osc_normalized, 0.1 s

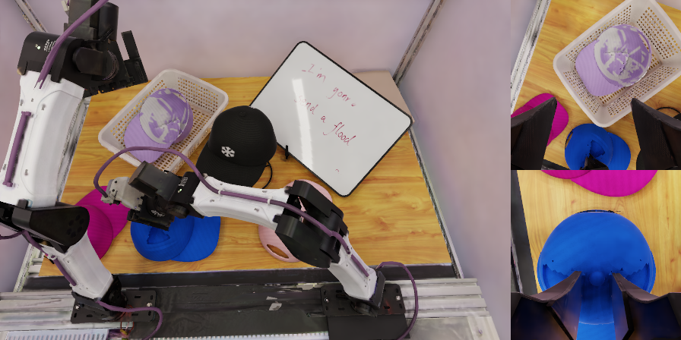R 200 210 100, 7 67 -74, 100 -10 1, 28. L 424 253 349, 69 29 -66, 35 -93 -4, 84. Camera -84 -48 847, 49 0 -87, -3 -100 -1

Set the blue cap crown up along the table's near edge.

[0.003, -0.001, 0.002, -0.004, 0.006, -0.002, 1.00, -0.001, 0.003, 0.002, 0.000, 0.000, 0.000, -1.00]
